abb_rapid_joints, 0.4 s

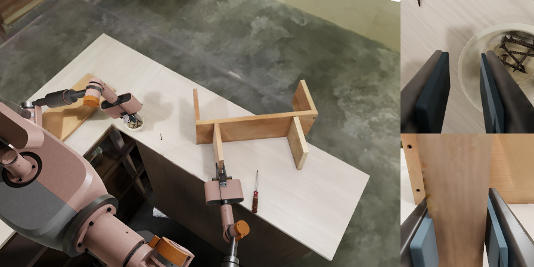R joints 103 -52 -125 -84 -23 -19 61, 490 -264 83, 76 64 -9, 64 -77 -1, 19. L joints -111 -79 142 -110 -21 93 80, 462 160 100, 23 -27 -93, -61 71 -36, 16. Camera -19 -521 1362, 40 28 -87, 57 -82 0
T_ROB_R: MoveAbsJ [103.5,-51.6,-125.3,-83.7,-23.2,-18.7,61.2], vmax, fine, tool0;
T_ROB_R: g_MoveTo 19.3;
T_ROB_L: MoveAbsJ [-111.1,-79.4,142.5,-110.3,-21.3,92.8,80.0], vmax, fine, tool0;
T_ROB_L: g_MoveTo 16.3;

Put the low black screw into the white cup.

T_ROB_R: g_MoveTo 14.2;
T_ROB_L: MoveAbsJ [-118.3,-91.2,146.5,-93.0,-21.6,98.4,76.4], vmax, fine, tool0;
T_ROB_L: g_MoveTo 30.0;
